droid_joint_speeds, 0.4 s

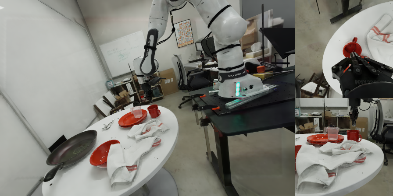R joints -17 21 2 -132 -4 154 9, 510 -133 124, 0 -1 -100, 35 94 -1, 3. Camera 354 685 428, 20 -93 -30, -95 -11 -30

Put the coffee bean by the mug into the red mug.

[0.01, 0.00, -0.01, 0.00, 0.00, 0.00, 0.00, 1.00]
